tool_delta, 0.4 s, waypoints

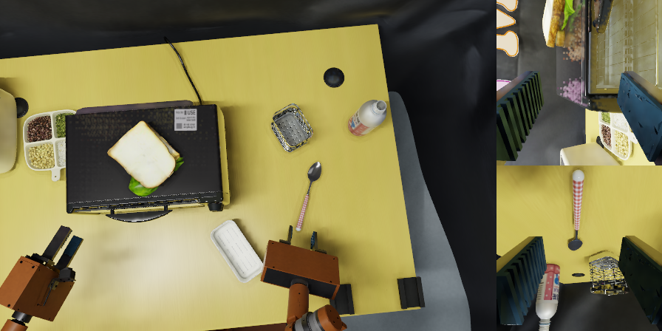R 127 979 -31, 15 80 58, -97 0 24, 50. L -379 863 -33, 35 32 88, 3 93 -35, 51. Camera 1100, 0 99 14, 100 0 0

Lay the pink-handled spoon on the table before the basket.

R499498502501500501500 L500500500500500500499
